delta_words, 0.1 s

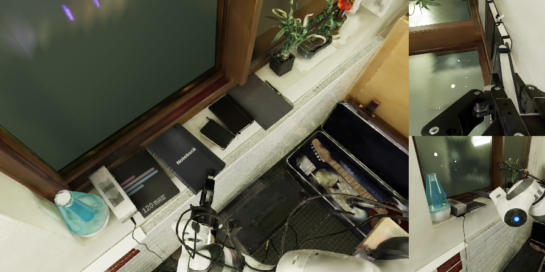R 16 894 322, 17 11 98, -11 99 -9, 18. Camera 944, 0 89 46, 100 0 0

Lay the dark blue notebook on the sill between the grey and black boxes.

R left 13 down 18 tipnear 1 cw 6 tipright 1 close 17
